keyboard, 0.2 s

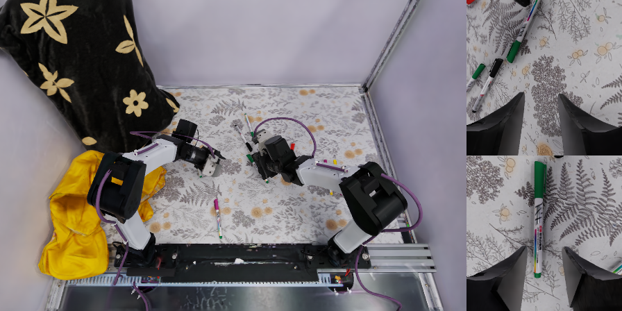R 99 920 481, -36 74 56, 83 -1 55, 36. L -58 885 479, 82 57 -5, -40 50 -77, 33. Camera 972, -1 87 50, 100 2 0

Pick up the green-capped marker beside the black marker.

R> f2
